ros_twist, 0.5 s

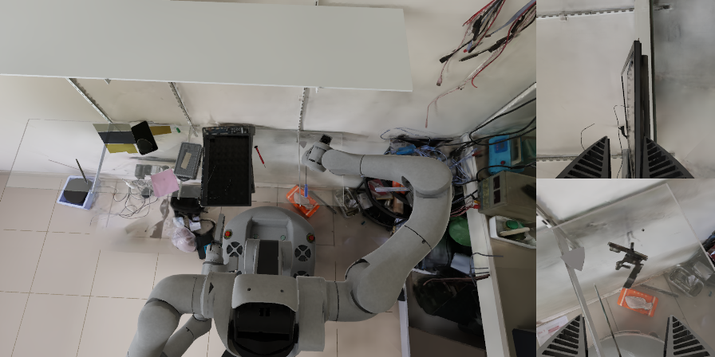R 527 -175 75, 33 -8 -94, -38 -92 -5, 77. L 271 200 39, 100 -6 0, 0 4 -100, 30. Camera 35 -5 1269, 32 2 -95, 5 -100 0

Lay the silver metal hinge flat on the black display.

right_twist: {linear: {x: 0.109, y: -0.028, z: -0.012}, angular: {x: -0.19, y: -0.16, z: -0.49}}
right_gripper: {position: 0.078}
left_twist: {linear: {x: -0.001, y: -0.001, z: -0.001}, angular: {x: 0.00, y: 0.00, z: 0.00}}
left_gripper: {position: 0.032}
